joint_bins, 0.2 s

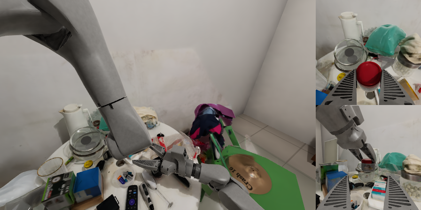R joints -56 -29 -25 -100 23 9 41, 450 105 152, 37 93 0, 93 -37 1, 105. L joints -78 0 146 -140 143 -74 27, 503 244 188, 61 47 -64, 61 -80 -1, 70. Base. Camera 42 23 642, 87 0 -50, 0 -100 -1

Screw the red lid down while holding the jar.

128 128 128 128 128 128 128 224 129 128 129 131 128 129 129 136 128 128 128
